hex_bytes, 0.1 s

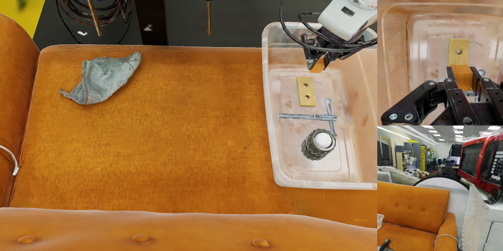R 302 548 443, -2 100 6, 100 2 -2, 25. Camera 675, 0 89 45, 100 0 0

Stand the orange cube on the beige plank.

7FC803885800800800FFD
